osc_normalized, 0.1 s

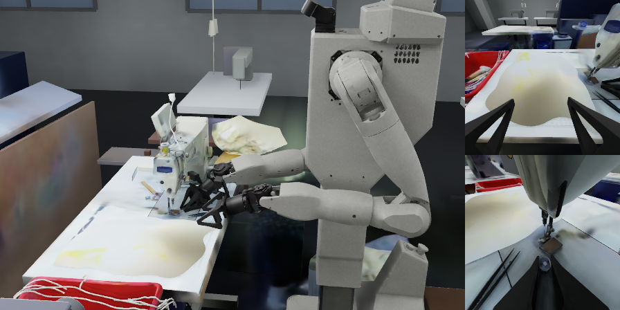R 572 -1 13, 57 72 -40, 79 -62 1, 19. L 450 249 117, 93 1 -36, 1 -100 0, 89. Camera 141 1729 869, 14 -93 -34, -99 -14 0

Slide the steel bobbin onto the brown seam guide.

[0.004, -0.002, 0.006, 0.000, 0.000, 0.000, 1.00, 0.000, 0.000, 0.000, 0.000, 0.000, 0.000, -0.99]
